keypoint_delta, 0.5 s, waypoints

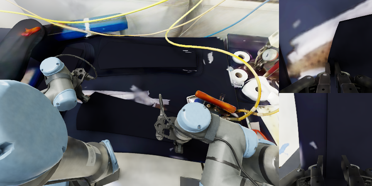R 120 690 119, 0 100 -1, 16 1 99, 32. L -344 736 331, 0 100 0, 88 0 -47, 9. Camera 758, -5 89 45, 100 6 0

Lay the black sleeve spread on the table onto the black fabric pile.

R490550495506499532496499469 L500500500492500504507500496
